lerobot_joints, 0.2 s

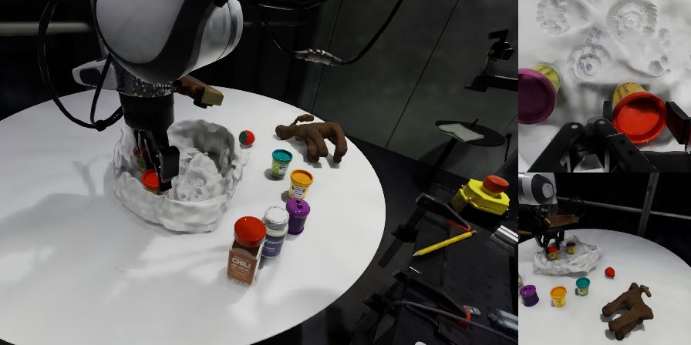R joints 25 46 -1 -90 1 136 -58, 630 278 54, -2 -1 -100, -99 17 2, 50. Camera 278 477 366, 45 -68 -58, -77 -63 14
{"j1.pos": 24.6, "j2.pos": 45.9, "j3.pos": -1.2, "j4.pos": -90.4, "j5.pos": 0.7, "j6.pos": 136.2, "j7.pos": -57.7, "grip.pos": 60}

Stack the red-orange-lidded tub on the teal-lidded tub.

{"j1.pos": 24.7, "j2.pos": 47.7, "j3.pos": -1.3, "j4.pos": -88.6, "j5.pos": 0.6, "j6.pos": 136.7, "j7.pos": -57.5, "grip.pos": 12}
